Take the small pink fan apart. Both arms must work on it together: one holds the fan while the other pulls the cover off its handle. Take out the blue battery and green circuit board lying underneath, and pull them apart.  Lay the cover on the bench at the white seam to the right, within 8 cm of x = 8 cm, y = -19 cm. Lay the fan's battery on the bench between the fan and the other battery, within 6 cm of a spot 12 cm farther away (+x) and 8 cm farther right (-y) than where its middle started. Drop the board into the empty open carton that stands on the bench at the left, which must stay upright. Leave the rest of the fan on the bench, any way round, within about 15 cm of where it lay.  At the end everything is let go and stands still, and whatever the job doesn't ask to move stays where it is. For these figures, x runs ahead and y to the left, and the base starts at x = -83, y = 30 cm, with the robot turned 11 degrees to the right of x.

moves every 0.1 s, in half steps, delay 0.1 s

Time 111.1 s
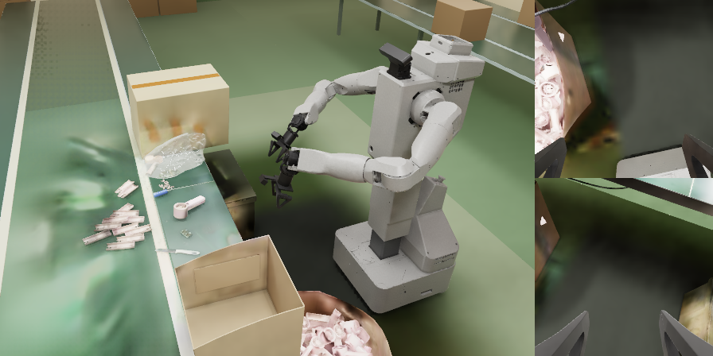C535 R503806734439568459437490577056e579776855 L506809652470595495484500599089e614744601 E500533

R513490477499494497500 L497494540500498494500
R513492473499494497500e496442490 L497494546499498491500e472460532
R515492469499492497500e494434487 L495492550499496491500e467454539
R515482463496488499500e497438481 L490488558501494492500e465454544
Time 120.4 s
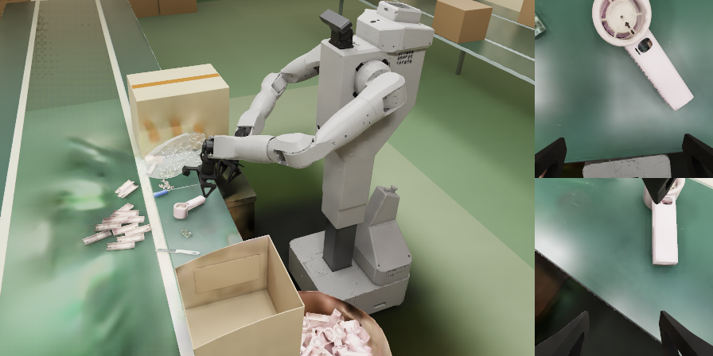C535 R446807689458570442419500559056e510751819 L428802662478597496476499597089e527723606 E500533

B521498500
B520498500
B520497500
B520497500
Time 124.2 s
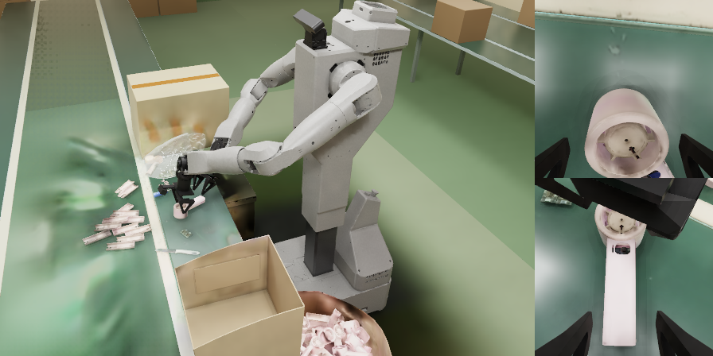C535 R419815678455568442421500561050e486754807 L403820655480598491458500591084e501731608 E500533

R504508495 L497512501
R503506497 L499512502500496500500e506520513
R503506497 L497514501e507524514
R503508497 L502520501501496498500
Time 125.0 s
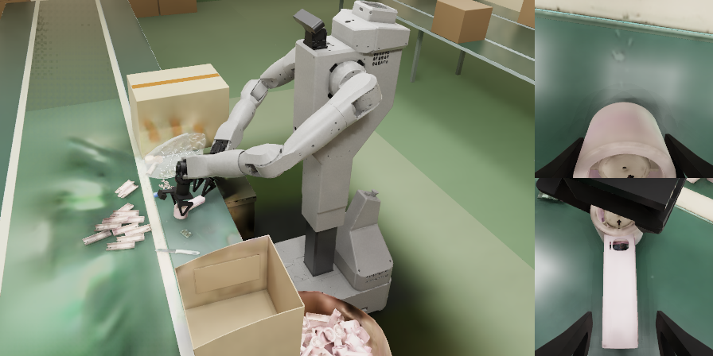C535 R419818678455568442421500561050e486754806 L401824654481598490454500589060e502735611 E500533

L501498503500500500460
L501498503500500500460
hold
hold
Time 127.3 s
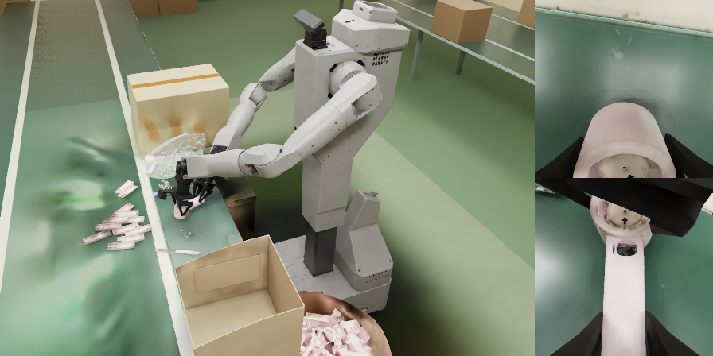C535 R417823674456568441419499559032e485757801 L402824654481598490454500589060e502735611 E500533

R506474507501498496490
R511470511505498493490
R515468521510500491490
R515470532516500491490
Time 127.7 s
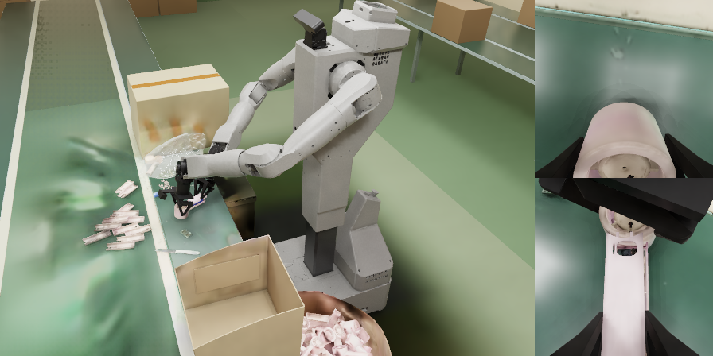C535 R419820675459571442419501558032e485755803 L402824654481598490454500589060e502735611 E500533

R513476531516500491490
R509478527514500493490
R502484516506502496490
R499492508
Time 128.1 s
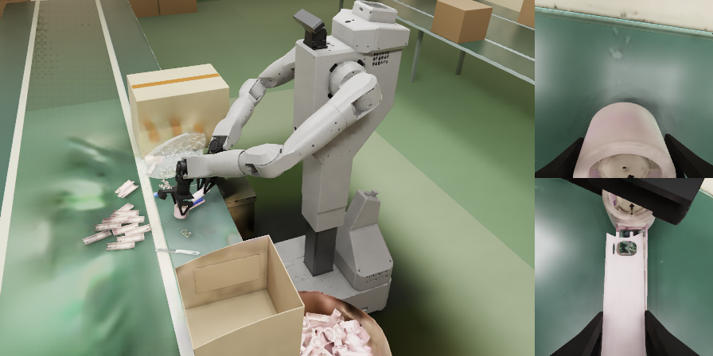C535 R423816679464578449419501558032e484753805 L402824654481598490454500589060e502735611 E500533

R495496507
R496496505
R496496505
R496498505
R498498506
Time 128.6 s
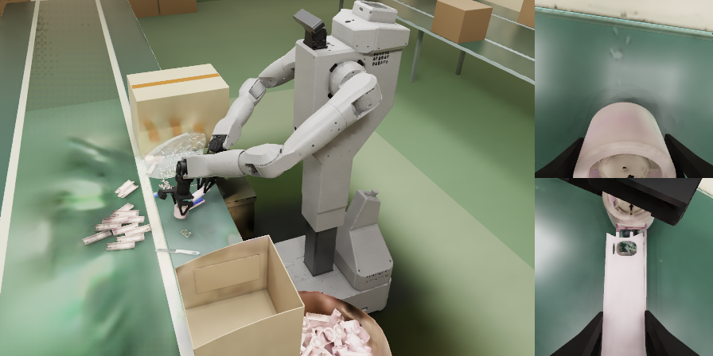C535 R422815680464579449419501558032e484753805 L402824654481598490454500589060e502735611 E500533

R499496504
R497496501
R500498500
hold
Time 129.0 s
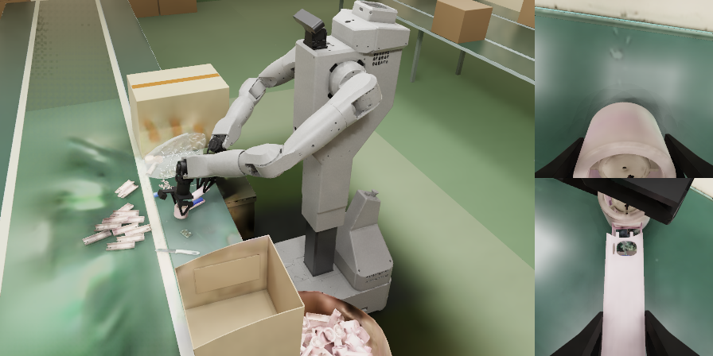C535 R422815680464579450419500559032e484752806 L402824654481598490454500589060e502735611 E500533

hold
R494498515500504500490
R485500533500510500490
R476502555502516501490
R473506567502520501490
R476508570500522500490
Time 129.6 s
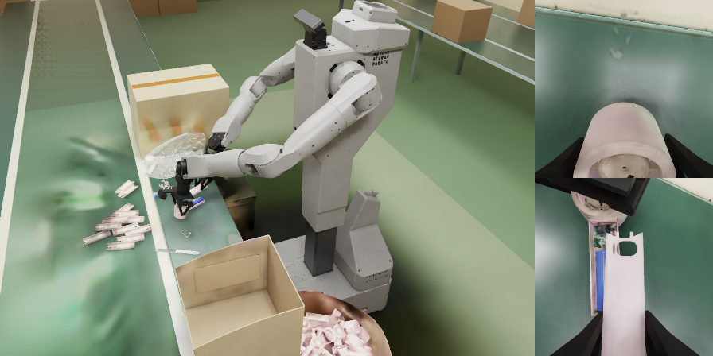C535 R418815687459578453424500565032e485751809 L402824654481598490454500589060e502735611 E500533

R479508569501520498490
R479516569501520498490
R474520571502522501490
R483518547503514499490
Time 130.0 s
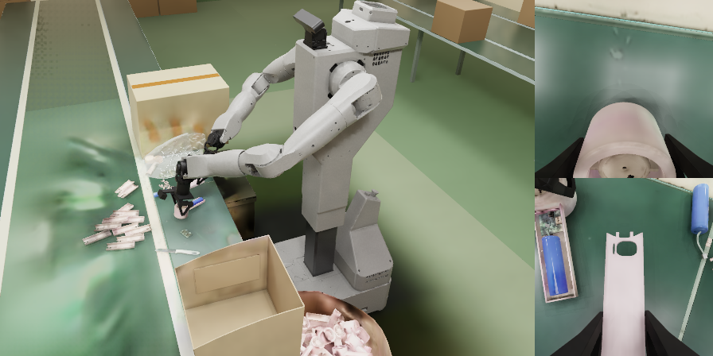C535 R413816699453578458435501576032e489749814 L402824654481598490454500589060e502735611 E500533

R488526547501512498490
R481530553500516500490
R482524545500514500490
R488530540503510497490
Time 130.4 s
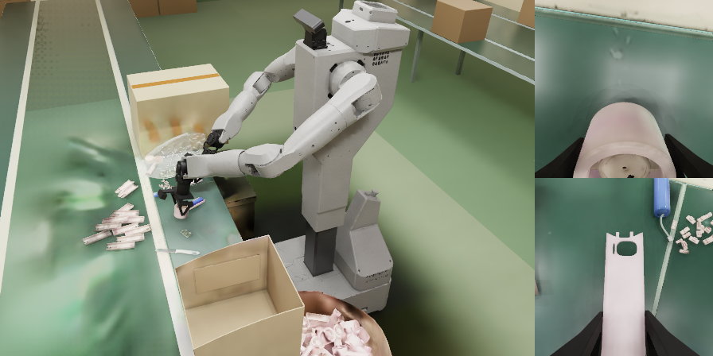C535 R409820708448578464443500582032e491749817 L402824654481598490454500589060e502735611 E500533

R490528530501510498490
R493522519500506500490
R500522506
R502516501
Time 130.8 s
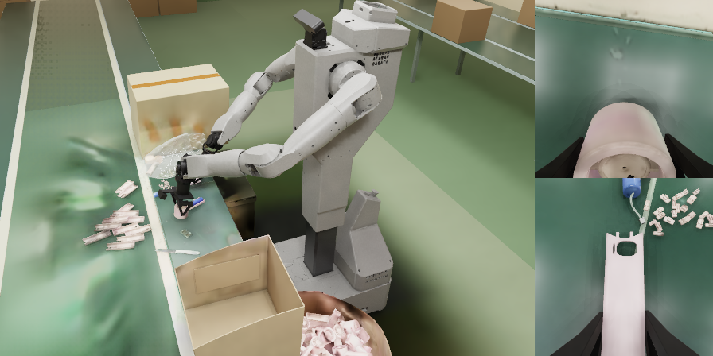C535 R407825714447578467447500585032e492749818 L402824654481598490454500589060e502735611 E500533

R503512499
R504506495498500499514
R503504497500500500513
R503502497500500500512
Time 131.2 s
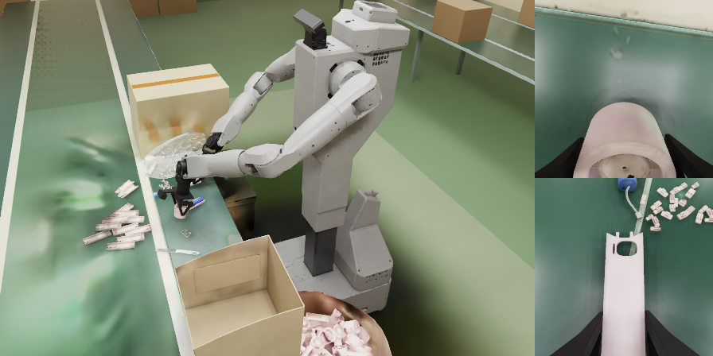C535 R407826714447578467447500585037e493749818 L402824654481598490454500589060e502735611 E500533

R503502497
R503502497
R503502497
hold
R503486493500498500500
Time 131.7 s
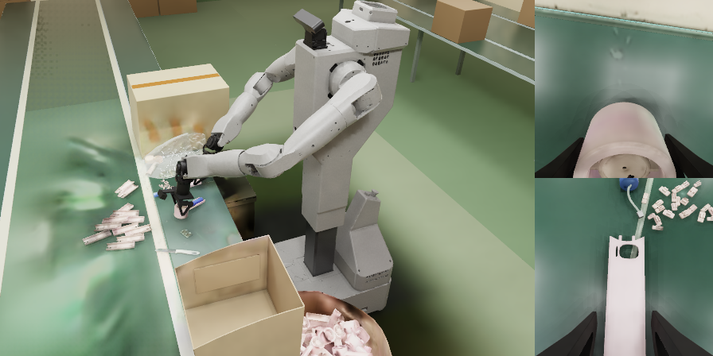C535 R407827714447578467447500585043e493749818 L402824654481598490454500589060e502735611 E500533

R505470487499496502500
R506458479497494501491
R509454471497490503491
R508458458496488505494
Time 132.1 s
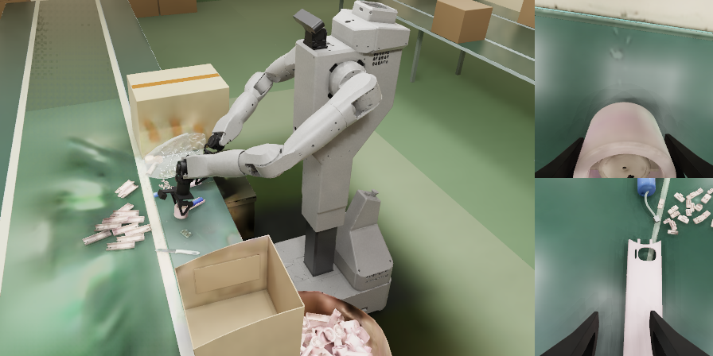C535 R409824710448578465445501583037e492749817 L402824654481598490454500589060e502735611 E500533

R512464442495484507500e498512484
R515476448496486505500e500516483
R523486438495484502500
R529492432495482502500
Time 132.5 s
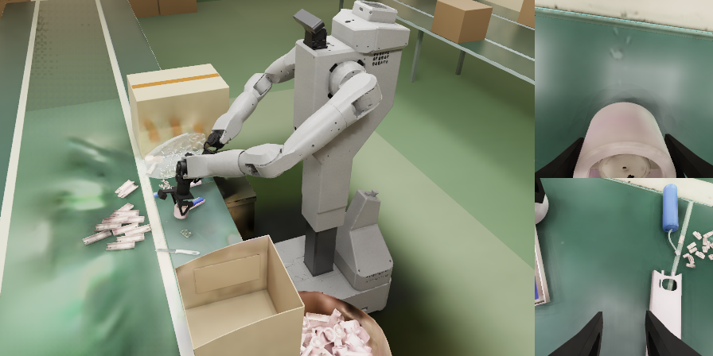C535 R410817702448574458437500578034e491751815 L402824654481598490454500589060e502735611 E500533

R526488424495480507500
R512482444495488507500
R509484450494488504500
R514492450494484504500
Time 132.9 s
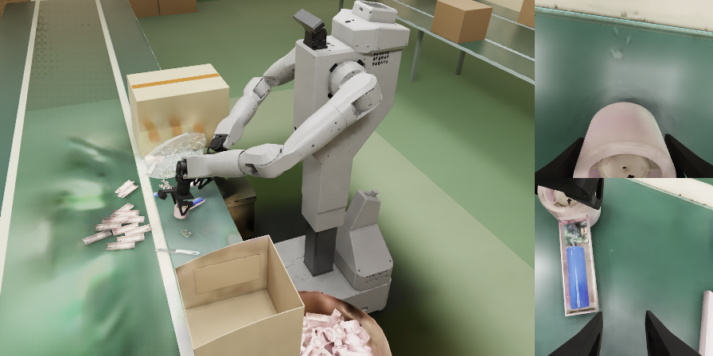C535 R416817690452572450429501570034e490753811 L402824654481598490454500589060e502735611 E500533

R514494450496484505500
R506492464496490505500
R503498471497492503500
R503504477497492503500e503510486
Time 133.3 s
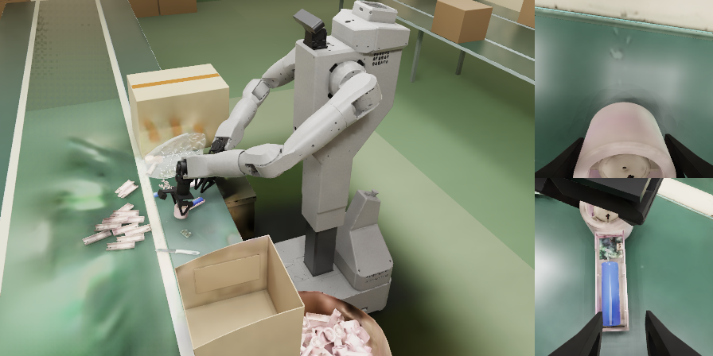C535 R419816682455569444423501563034e489755808 L402824654481598490454500589060e502735611 E500533

R504506480497492503500e503510486
R506502481497494503500
R508508486500494500500
R501510492
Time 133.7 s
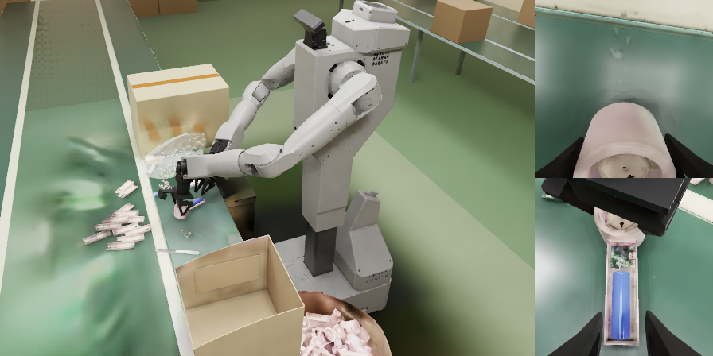C535 R419818678456567441419500559034e489756806 L402824654481598490454500589060e502735611 E500533

R498510495
R496508499
R498506499
hold
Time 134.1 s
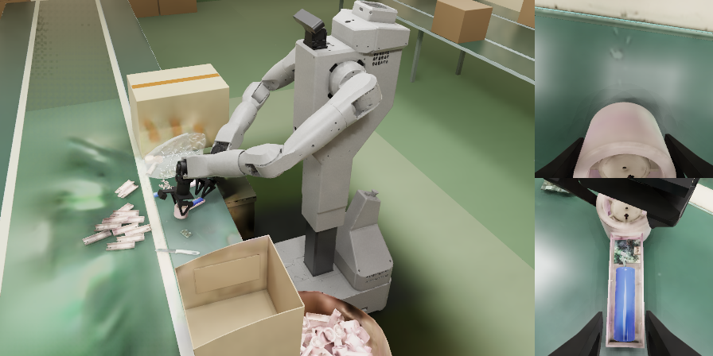C535 R420821678457568440419500559034e489757805 L402824654481598490454500589060e502735611 E500533

hold
R499496497
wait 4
R497506497
R494514493
R494518493500502500500
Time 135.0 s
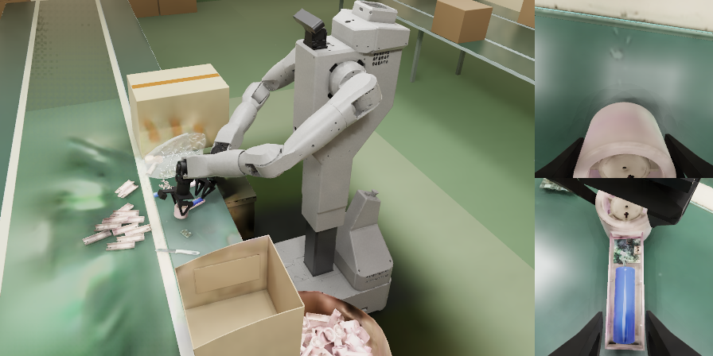C535 R419822677457568440419500558034e489758804 L402824654481598490454500589060e502735611 E500533

R497514492
R498506495500502500486
R500502500500500500486
R499498502500500500493
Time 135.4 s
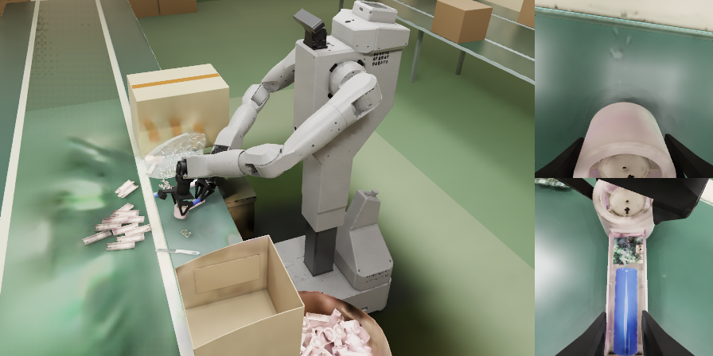C535 R419824676457568440419500559023e489759802 L402824654481598490454500589060e502735611 E500533

hold
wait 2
R499504502
R500510500
R501512503
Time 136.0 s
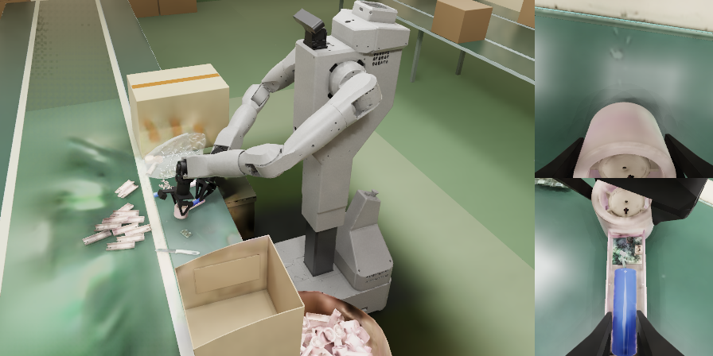C535 R418825676456567440419500559020e489759802 L402824654481598490454500589060e502735611 E500533

R502510501
R502506501
hold
R500500500500500500480
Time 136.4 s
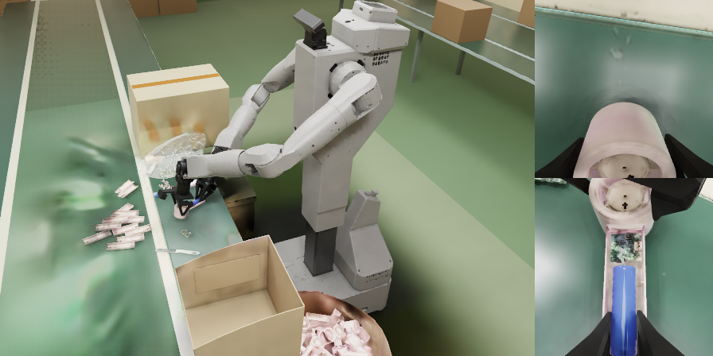C535 R418826676457567440419500559020e489759802 L402824654481598490454500589060e502735611 E500533

R501498498500500500480
R500498500500500500482
R500500500500500500482
R500498500500500500482
R500492500
R500486500
R502478501
R500474504
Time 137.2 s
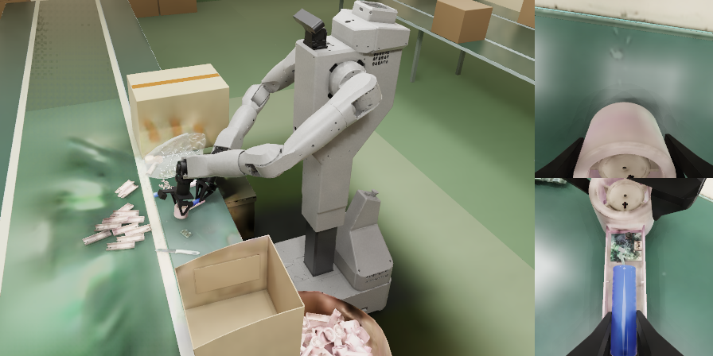C535 R418826676456568440419500559019e489759802 L402824654481598490454500589060e502735611 E500533

R503470503
R501470507
R503472510 L500498500500500500516
R503470510 L500498500500500500516
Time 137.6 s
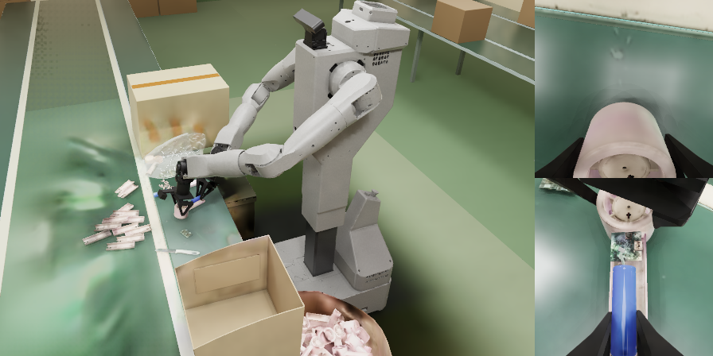C535 R419821676457568440419500559019e489758803 L402824654481598490454500589060e502735611 E500533

R502474512 L498498499500500500515
R502476512
R501478509500506500490 L500486500
R500478504500510500490 L500476500
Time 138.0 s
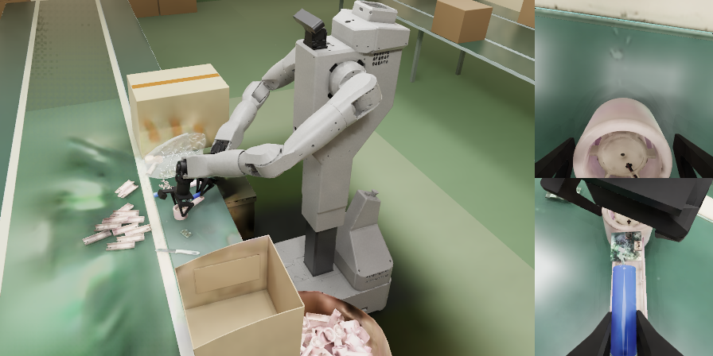C535 R420817677456567440420500559019e489757805 L402824655481598490454500589075e502735611 E500533

R503480499500516500490 L501460498
R503482497498522499490 L491438494
R504480495498530499490e544494466 L492432493499498502477
R505478493499532497490e549494459 L495436491500498500477
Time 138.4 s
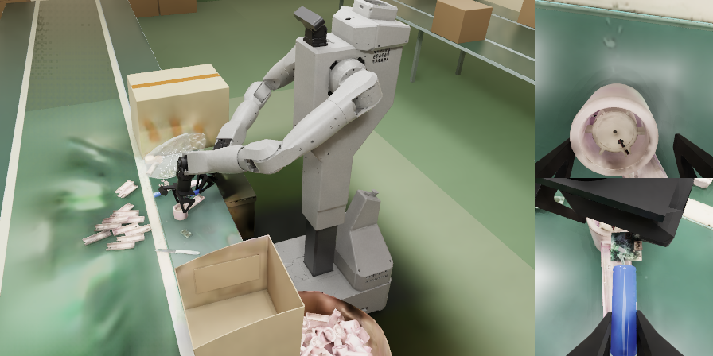C535 R419814678448567446428500569019e492756803 L403819657481598491455499589070e501730611 E500533

R504486501501534498490 L500448504499498497487
R498494510503532499490 L505458515500500496500
R497488507501524498490 L503462529502498494500
R501482496499520497490 L506468543503500493500
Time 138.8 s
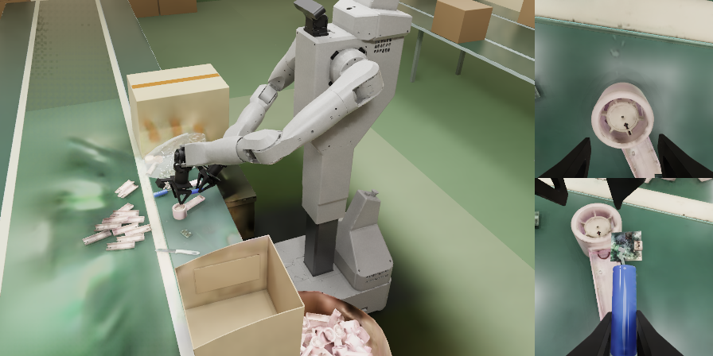C535 R419814679438567460444498583019e500756796 L401810656482598491453499588051e501720612 E500533

R504482489496510499490 L508482538502500494500
R503482493498506499490 L508482533502500494500
R500488500498506499490 L505484526500498494500
R499490504500506500490 L507486520500498494500
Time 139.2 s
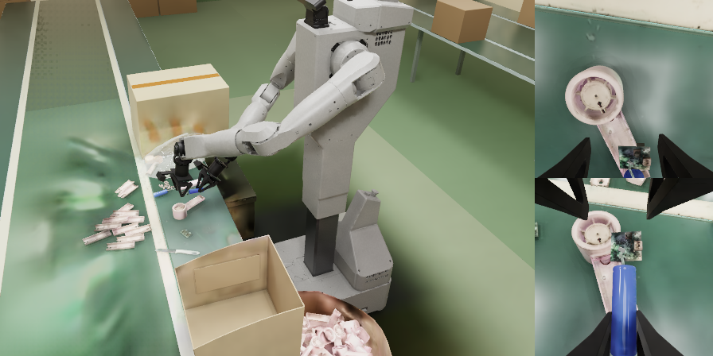C535 R419812677436567463451501587019e503752791 L402807664484599493453499588051e500716618 E500533

R502488501 L504482521
R501488496500502500490 L504488517
R501490496e513486488 L504492517501500496500
R501494498e512492492 L504494512
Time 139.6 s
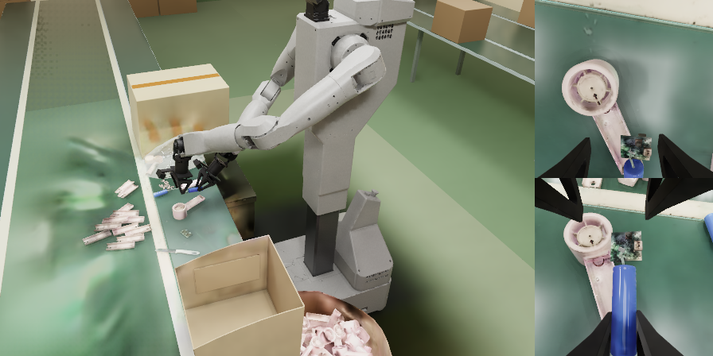C535 R418811678434567465453500588019e504748790 L402804666486599493452500588051e499712623 E500533

L506494513
L505492515501500496500
L503492514e500486522
L504494512
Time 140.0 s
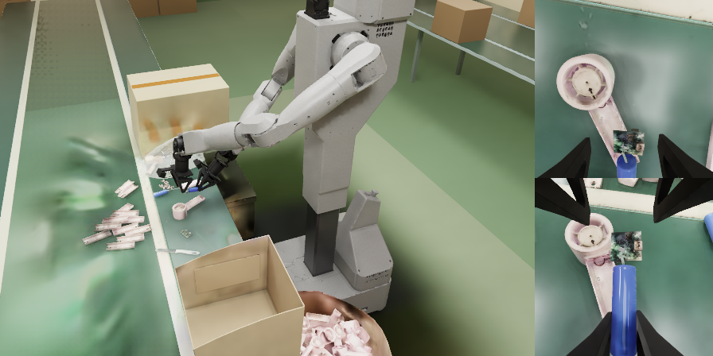C535 R419811678435568466453500588019e505747789 L403804668488599494452500588051e499711625 E500533

R498496499 L501494507
R499496497
hold
hold
